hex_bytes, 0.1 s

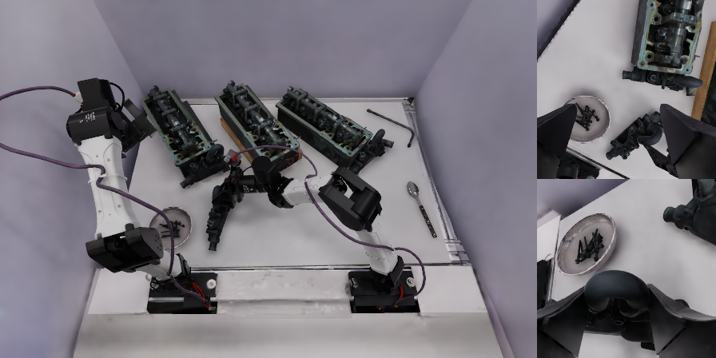R -170 864 432, -98 19 6, 13 44 89, 57. L -368 652 483, -26 80 55, 75 -19 64, 86. Camera 963, 0 87 49, 100 1 0

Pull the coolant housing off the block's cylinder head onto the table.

800800800800800800CF2800800800800800800021
